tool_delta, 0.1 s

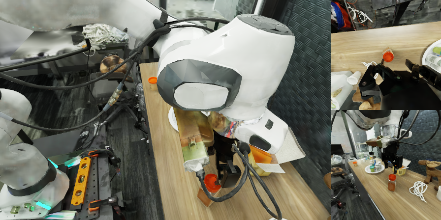R 123 415 219, -1 100 -3, -9 3 100, 72. Camera 549, 0 69 72, 100 0 0

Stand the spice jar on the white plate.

R502490501497499498501
